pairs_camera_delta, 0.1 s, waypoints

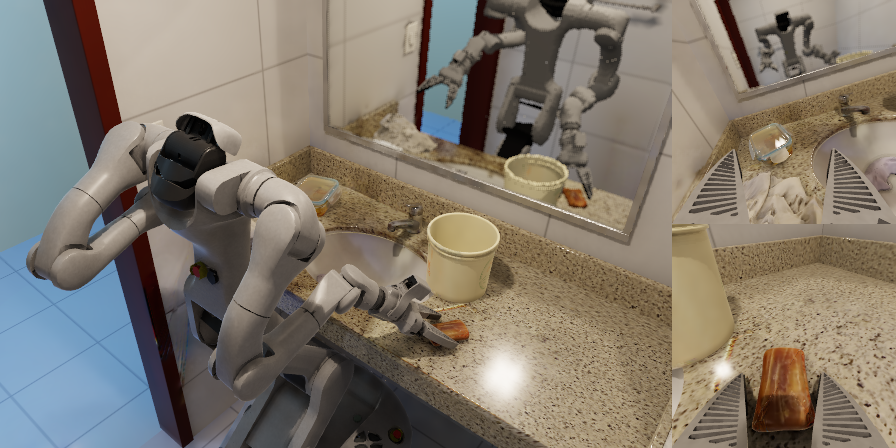R 279 273 1488, 76 40 52, 25 55 -80, 93. L -200 -103 1697, 62 -11 78, 66 61 -44, 119. Camera 1087, 0 -83 -56

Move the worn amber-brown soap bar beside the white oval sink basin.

R: position x=+3 y=+1 z=-1 rotation rx=-0.5 ry=+0.0 rz=-0.7 grip=-11
